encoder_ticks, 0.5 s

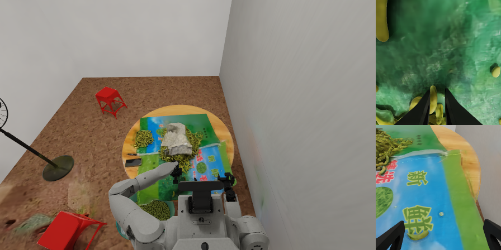R joints 31 -5 -3 125 -4 -27 -1, 441 -261 127, 92 -3 -39, -2 -100 4, 89. L joints 49 46 -82 -97 -44 -34 69, 488 146 13, -1 0 -100, 2 100 0, 17. Camera -52 54 1370, 64 -1 -76, -3 -100 0
2402,1995,2013,3469,2007,1746,2040,89,2604,2567,1116,941,1550,1657,2832,17

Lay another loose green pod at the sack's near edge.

2402,1995,2013,3469,2007,1746,2040,89,2617,2566,1102,945,1550,1654,2819,18
